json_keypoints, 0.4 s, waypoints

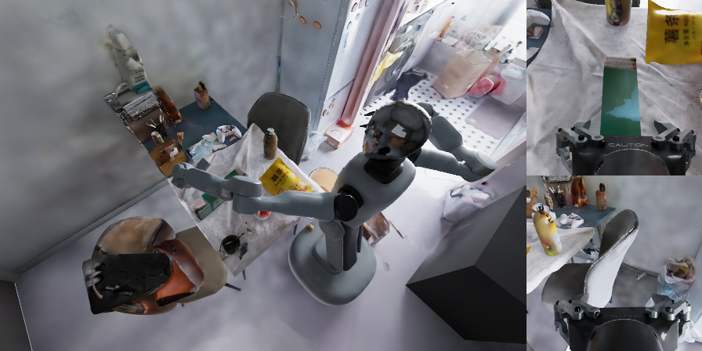R 300 -448 219, 76 31 -57, 38 -93 1, 101. L 539 418 125, 5 -49 -87, -99 -10 0, 100. Camera -98 659 1201, 41 -35 -84, -65 -76 0
{"right": {"points": [208.2, -485.1, 287.3, 276.6, -392.4, 218.1, 322.5, -504.3, 219.3]}, "left": {"points": [532.9, 476.7, 229.5, 479.0, 412.0, 124.9, 598.7, 424.4, 124.9]}}

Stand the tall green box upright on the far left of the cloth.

{"left": {"points": [530.7, 500.1, 155.2, 477.8, 432.3, 52.1, 597.9, 444.3, 53.1]}}
